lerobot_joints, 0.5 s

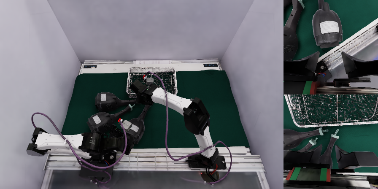R joints 53 120 102 -49 23 53, 327 49 95, 53 4 -85, -6 -99 -8, 51. L joints -89 37 32 -54 -31 -53, 68 145 105, 53 -43 -73, -50 -86 14, 86. Camera -172 13 964, 54 6 -84, 5 -100 -4
{"right_j1.pos": 52.5, "right_j2.pos": 120.4, "right_j3.pos": 102.1, "right_j4.pos": -48.9, "right_j5.pos": 23.4, "right_j6.pos": 52.6, "right_grip.pos": 59, "left_j1.pos": -88.6, "left_j2.pos": 36.7, "left_j3.pos": 31.6, "left_j4.pos": -53.5, "left_j5.pos": -31.4, "left_j6.pos": -52.8, "left_grip.pos": 100}

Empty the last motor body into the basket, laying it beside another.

{"right_j1.pos": 50.2, "right_j2.pos": 114.0, "right_j3.pos": 89.8, "right_j4.pos": -32.3, "right_j5.pos": 32.4, "right_j6.pos": 40.6, "right_grip.pos": 60, "left_j1.pos": -89.6, "left_j2.pos": 38.5, "left_j3.pos": 40.3, "left_j4.pos": -66.7, "left_j5.pos": -32.5, "left_j6.pos": -55.1, "left_grip.pos": 100}
